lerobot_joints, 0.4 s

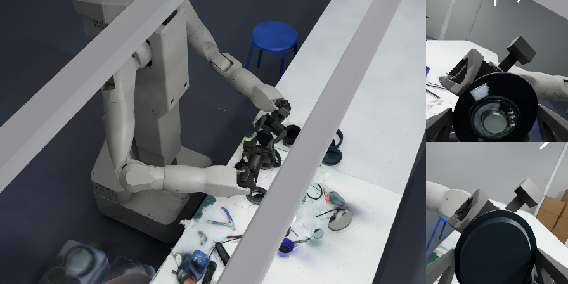R joints -30 -40 42 84 -50 26 67, 571 -68 190, -8 98 18, 94 2 33, 75. L joints 21 21 -30 -89 50 24 56, 572 -53 191, 5 -99 16, -91 2 42, 80. Torso joints -380. Base. Camera 1026 -1424 1813, -30 58 -76, 89 45 0
{"right_j1.pos": -30.1, "right_j2.pos": -39.8, "right_j3.pos": 41.9, "right_j4.pos": 83.7, "right_j5.pos": -50.5, "right_j6.pos": 26.2, "right_j7.pos": 67.3, "right_grip.pos": 83, "left_j1.pos": 21.1, "left_j2.pos": 21.4, "left_j3.pos": -29.8, "left_j4.pos": -88.9, "left_j5.pos": 50.1, "left_j6.pos": 23.9, "left_j7.pos": 56.1, "left_grip.pos": 89, "t1.pos": -380.0, "forward.pos": 0.0, "left.pos": 0.0, "turn_left.pos": 0.0}

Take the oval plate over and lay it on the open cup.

{"right_j1.pos": -30.1, "right_j2.pos": -39.8, "right_j3.pos": 41.9, "right_j4.pos": 83.7, "right_j5.pos": -50.5, "right_j6.pos": 26.3, "right_j7.pos": 67.3, "right_grip.pos": 77, "left_j1.pos": 21.0, "left_j2.pos": 21.5, "left_j3.pos": -29.6, "left_j4.pos": -88.9, "left_j5.pos": 50.2, "left_j6.pos": 23.9, "left_j7.pos": 56.5, "left_grip.pos": 100, "t1.pos": -380.0, "forward.pos": 0.0, "left.pos": 0.0, "turn_left.pos": 0.0}
